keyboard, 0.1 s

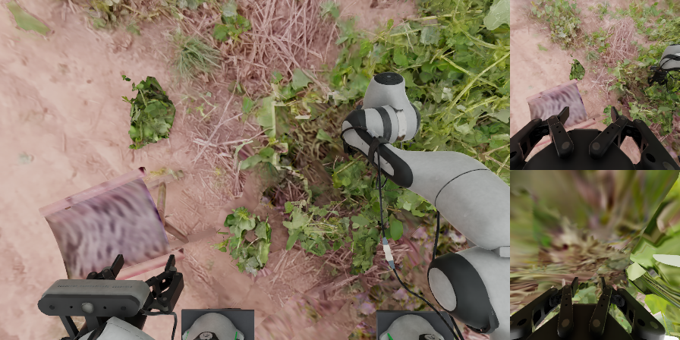R 339 1020 59, 8 84 -54, 93 -26 -27, 52. L -207 523 -144, -1 88 47, 100 1 -1, 89. Camera 1055, -3 100 3, 100 3 0

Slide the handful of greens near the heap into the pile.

R> a3 s3 e1
